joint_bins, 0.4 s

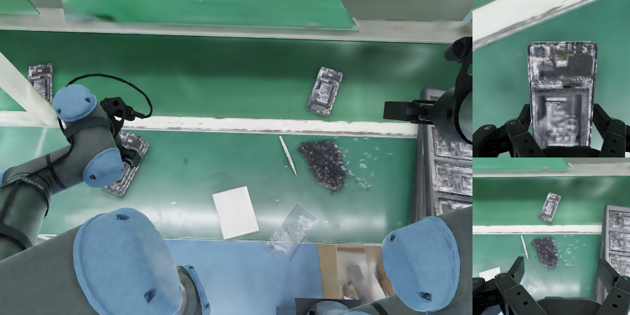R joints -73 -53 -112 -76 82 16, 374 -301 431, 50 0 -87, -2 -100 -1, 88. L joints -62 -93 -132 -44 90 46, 413 307 50, 0 0 -100, -33 -94 0, 75. Camera 79 0 958, 36 0 -93, 3 -100 1

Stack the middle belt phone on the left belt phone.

128 128 128 128 128 128 255 128 122 126 136 128 128 116
